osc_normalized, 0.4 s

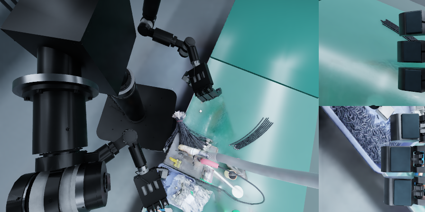R 283 -443 97, -7 15 -99, 7 99 15, 11, tips -110 -70 127, -93 -90 114, -65 -103 116, -43 -122 110. L 452 82 113, 59 24 -77, 73 -57 37, 36, tips -112 66 130, -104 107 130, -82 128 130, -58 145 122. Base. Camera 255 -320 920, -6 31 -95, 98 19 0

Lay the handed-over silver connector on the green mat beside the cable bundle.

[0.043, 0.617, 0.323, -0.078, 0.004, 0.575, 0.83, 0.000, 0.000, 0.000, 0.000, 0.000, 0.000, 0.000, 0.000, 0.000, 0.000, 0.000, 0.000, -0.058, 0.119, 0.122, 0.222, -0.717, -0.215, 0.38, 0.000, 0.000, 0.000, 0.000, 0.000, 0.000, 0.000, 0.000, 0.000, 0.000, 0.000, 0.000, 0.000, 0.000, 0.000]
